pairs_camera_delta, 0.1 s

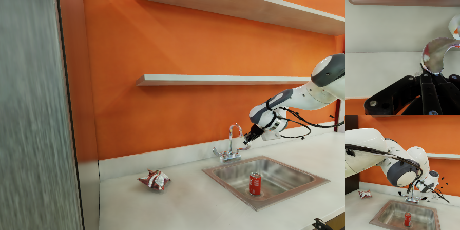R 485 183 1107, -28 72 64, -89 4 -45, 0. Camera 547, -3 -99 -13

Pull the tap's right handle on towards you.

position x=+20 y=+0 z=-28 rotation rx=+0.9 ry=-0.2 rz=-1.9
